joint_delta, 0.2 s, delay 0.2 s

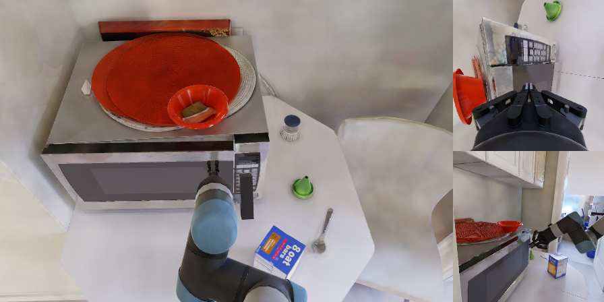R joints -192 -82 135 -190 -71 73, 563 103 242, 75 18 -64, -62 -16 -77, 1. Camera 129 -9 912, 61 11 -78, 18 -98 -1

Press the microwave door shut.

R514531463502493513499
